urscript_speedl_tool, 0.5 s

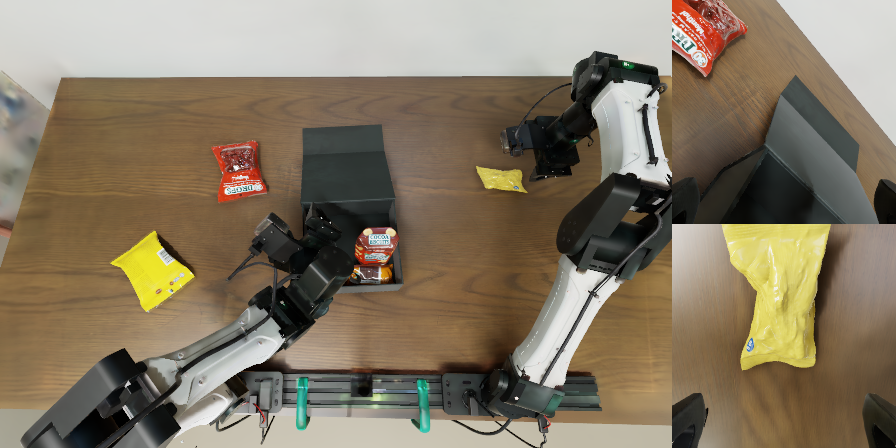R 404 696 386, -8 100 1, -3 -1 100, 77. L -76 657 239, -15 39 91, 68 -63 38, 81. Camera 792, -1 94 33, 100 2 0

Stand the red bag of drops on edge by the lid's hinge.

speedl(in_tool([0.000, 0.000, 0.000, 0.00, 0.00, 0.00]), a=5) # right
rq_move(43) # right
speedl(in_tool([0.123, -0.143, 0.136, 0.17, 0.08, -1.15]), a=5) # left
rq_move(70) # left
